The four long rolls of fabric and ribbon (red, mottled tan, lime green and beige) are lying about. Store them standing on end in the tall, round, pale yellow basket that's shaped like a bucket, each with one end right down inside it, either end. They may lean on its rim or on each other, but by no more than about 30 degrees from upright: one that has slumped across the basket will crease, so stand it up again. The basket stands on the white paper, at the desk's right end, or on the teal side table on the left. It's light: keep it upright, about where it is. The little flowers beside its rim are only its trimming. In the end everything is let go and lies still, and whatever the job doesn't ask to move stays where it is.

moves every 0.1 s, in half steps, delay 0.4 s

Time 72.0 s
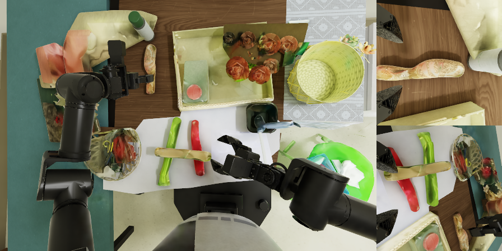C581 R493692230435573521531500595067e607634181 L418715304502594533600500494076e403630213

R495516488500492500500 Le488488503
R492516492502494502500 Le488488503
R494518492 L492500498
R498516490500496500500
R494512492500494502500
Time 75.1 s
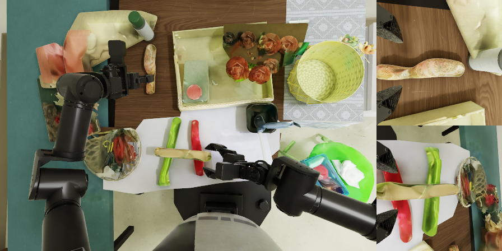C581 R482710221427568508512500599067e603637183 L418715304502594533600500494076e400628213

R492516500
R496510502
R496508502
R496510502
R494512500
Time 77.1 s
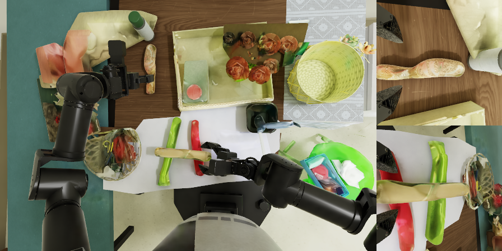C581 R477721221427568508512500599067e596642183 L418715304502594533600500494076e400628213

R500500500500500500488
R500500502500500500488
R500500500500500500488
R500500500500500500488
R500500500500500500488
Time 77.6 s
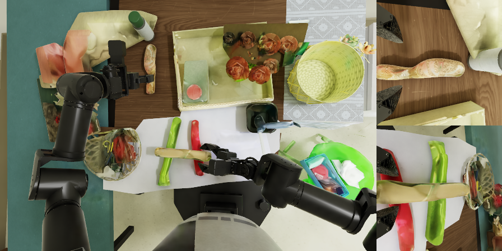C581 R477722221427568508512500599054e596642183 L418715304502594533600500494076e400628213

R500500500500500500488
R500500500500500500488
R500500500500500500488
R500500500500500500488
R500500500500500500494
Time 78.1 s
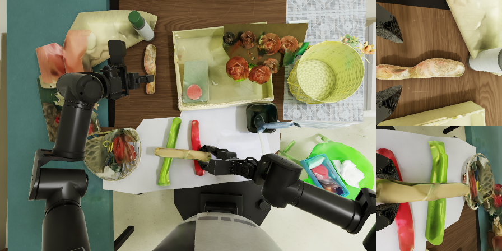C581 R477722221427568508512500599038e596642184 L418715304502594533600500494076e400628213

R500500500500500500494
R500500500500500500494
R500500500500500500504
hold
hold
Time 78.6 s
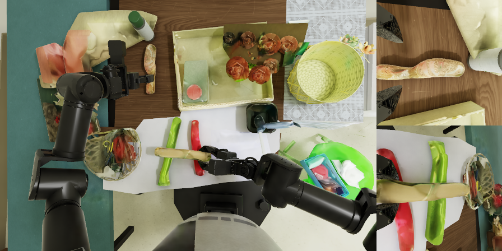C581 R477722221427568508512500599036e596642184 L418715304502594533600500494076e400628213

R504490504502498500500
R508480508504496500500
R511472513504496500500
R511472515504496500500
R509472514504496500500
R509472514504496500500
R509470514506496500500
R508478510
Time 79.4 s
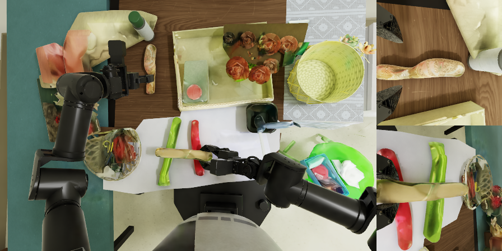C581 R478719222427568508509499600037e598640184 L418715304502594533600500494076e400628213

R509480512504496500500
R513482515506492500500
R517480523508492500500
R517480521508494498500
R517478519508494498500
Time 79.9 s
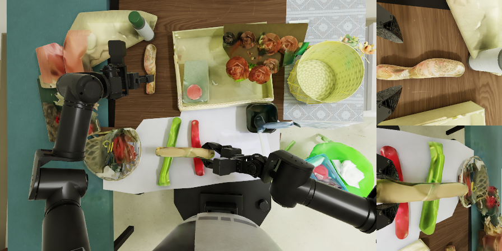C581 R481712225427568507506495600037e601637186 L418715304502594533600500494076e400628213

R515478519508494500500
R517480521508494500500
R513484517506494500500
R515484519506494500500
R517484519508494498500
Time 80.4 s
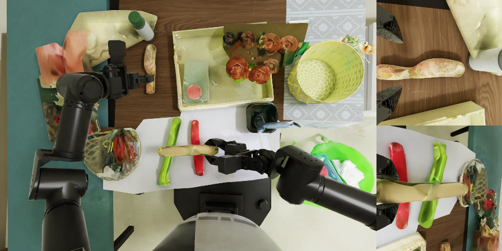C581 R485708229427568507499489599037e605634189 L418715304502594533600500494076e400628213

R521484523510494498500
R517480519508492500500
R519484521508494498500
R519484523510494498500
R517482519508494500500
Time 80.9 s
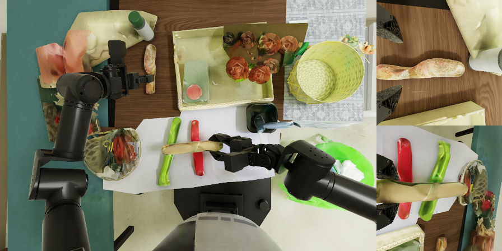C581 R489704234427568507494483598037e608630191 L418715304502594533600500494076e400628213

R515486517506494500500
R517488517508494498500
R521488519508496498500
R521486521508494498500
R521484521508494498500
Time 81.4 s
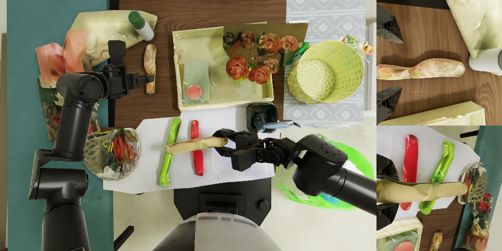C581 R493700238427568507488477597037e611626192 L418715304502594533600500494076e400628213

R523486523510494498500
R521486521510494498500
R521488521508494498500
R519488517506496500500
R521490519508496498500
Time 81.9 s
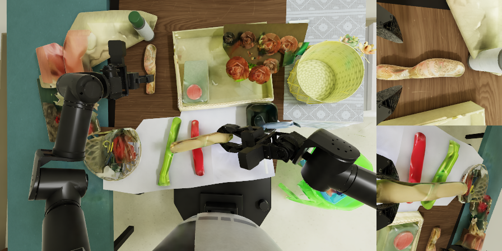C581 R498697242427568508482470594037e614623193 L418715304502594533600500494076e400628213

R521490519508496498500
R521488521508496498500
R523488521508496498500
R523486521510494498500
R525488521510494498500
